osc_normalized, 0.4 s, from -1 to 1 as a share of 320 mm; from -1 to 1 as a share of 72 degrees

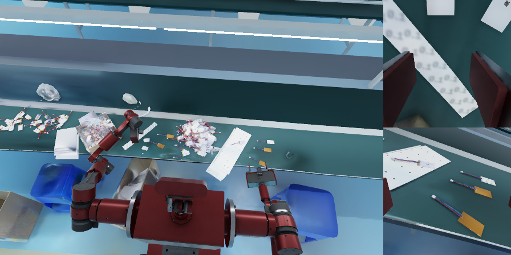R 390 -421 121, 94 0 -35, 10 -95 29, 92. L 551 385 63, 2 5 -100, -97 -23 -3, 41. Camera -136 -41 1335, 53 3 -84, 8 -100 1

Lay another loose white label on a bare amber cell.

[0.000, 0.000, 0.000, 0.000, 0.000, 0.000, -0.99, -0.130, -0.155, -0.077, -0.029, 0.012, -0.315, 0.09]
